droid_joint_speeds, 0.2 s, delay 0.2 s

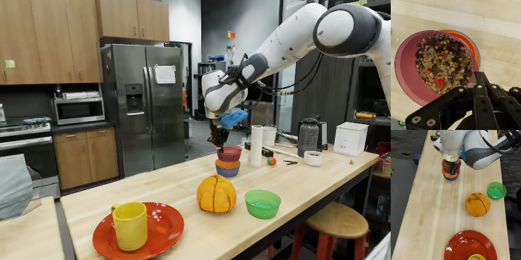R joints 8 21 -5 -104 -13 127 2, 651 -1 131, 4 -21 -98, -16 96 -21, 2. Camera -49 645 463, 78 -57 -24, -59 -81 -2

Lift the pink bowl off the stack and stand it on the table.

[0.01, 0.01, -0.01, 0.01, 0.00, 0.00, 0.00, 1.00]
